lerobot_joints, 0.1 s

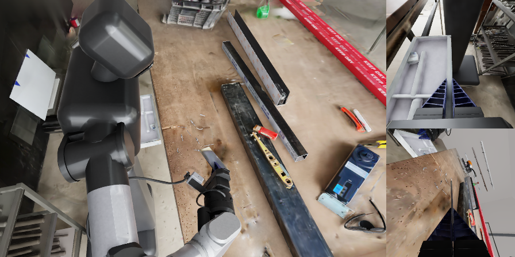R joints -17 -78 37 -105 25 -47 -80, 310 -135 95, 11 95 -31, 52 21 83, 4. L joints 12 91 -73 -96 4 -47 96, -26 296 -72, 4 -80 -60, -100 -5 1, 14. Camera 151 -557 871, 11 61 -79, 98 -18 0
{"right_j1.pos": -16.6, "right_j2.pos": -77.7, "right_j3.pos": 36.8, "right_j4.pos": -104.9, "right_j5.pos": 25.0, "right_j6.pos": -47.1, "right_j7.pos": -79.7, "right_grip.pos": 4, "left_j1.pos": 11.7, "left_j2.pos": 91.0, "left_j3.pos": -73.4, "left_j4.pos": -95.7, "left_j5.pos": 4.1, "left_j6.pos": -47.5, "left_j7.pos": 96.0, "left_grip.pos": 13}

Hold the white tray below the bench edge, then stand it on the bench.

{"right_j1.pos": -16.6, "right_j2.pos": -77.7, "right_j3.pos": 36.8, "right_j4.pos": -104.9, "right_j5.pos": 25.0, "right_j6.pos": -47.1, "right_j7.pos": -79.7, "right_grip.pos": 0, "left_j1.pos": 10.7, "left_j2.pos": 91.2, "left_j3.pos": -73.3, "left_j4.pos": -95.4, "left_j5.pos": 3.6, "left_j6.pos": -47.8, "left_j7.pos": 94.7, "left_grip.pos": 0}
